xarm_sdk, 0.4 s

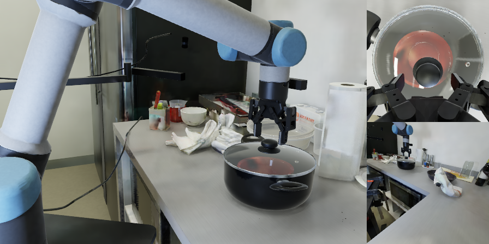R 558 -323 167, -1 0 -100, -50 -86 0, 78. Camera -318 -477 455, 87 41 -27, 43 -90 0
arm.set_servo_cartesian([557.5, -323.3, 166.9, 179.8, 0.7, -30.2])
arm.set_gripper_position(781)

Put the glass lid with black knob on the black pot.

arm.set_servo_cartesian([558.8, -324.3, 207.9, 180.0, 0.2, -30.2])
arm.set_gripper_position(850)
